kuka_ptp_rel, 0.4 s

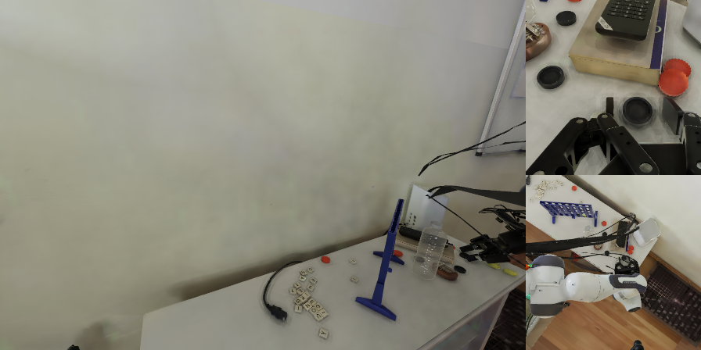R joints -52 71 -9 -75 67 108 35, 466 -432 13, 56 56 -62, 70 -71 -1, 55. Camera 115 542 539, 89 -34 -30, -36 -93 1

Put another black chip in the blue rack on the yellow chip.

PTP_REL {A1 -0.03, A2 -0.01, A3 0.02, A4 -0.23, A5 0.26, A6 0.09, A7 -0.42}
GRIP(14.5)
